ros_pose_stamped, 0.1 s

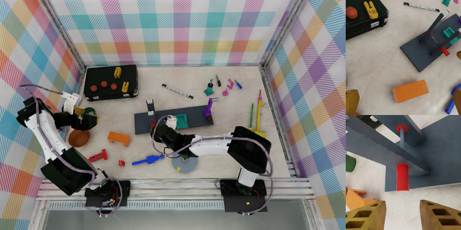R 250 83 95, 64 52 -56, 11 -79 -60, 33. L 258 357 239, 55 -54 -64, -50 -82 26, 93. Camera -163 1 960, 50 1 -87, -1 -100 -1
right_pose: {position: {x: 0.2496, y: 0.0833, z: 0.0953}, orientation: {x: -0.882, y: 0.062, z: -0.343, w: 0.318}}
right_gripper: {position: 0.0329}
left_pose: {position: {x: 0.2579, y: 0.3573, z: 0.2395}, orientation: {x: 0.885, y: -0.194, z: 0.359, w: 0.225}}
left_gripper: {position: 0.0930}

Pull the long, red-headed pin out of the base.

right_pose: {position: {x: 0.2497, y: 0.0837, z: 0.0952}, orientation: {x: -0.881, y: 0.062, z: -0.342, w: 0.319}}
right_gripper: {position: 0.0340}
left_pose: {position: {x: 0.2578, y: 0.3572, z: 0.2396}, orientation: {x: 0.884, y: -0.194, z: 0.359, w: 0.226}}
